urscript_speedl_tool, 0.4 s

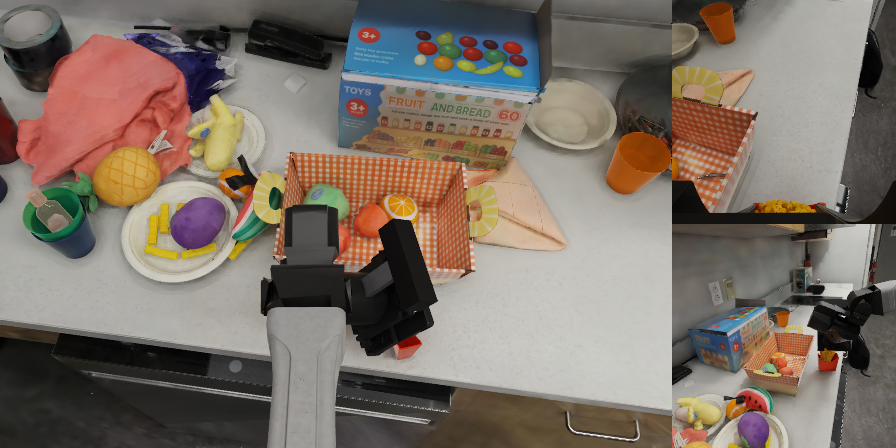R 86 675 265, 80 56 23, 23 6 -97, 49. Camera 769, 0 86 51, 100 0 0

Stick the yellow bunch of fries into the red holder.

speedl(in_tool([-0.021, 0.001, 0.015, 0.00, 0.00, 0.00]), a=5)
rq_move(136)
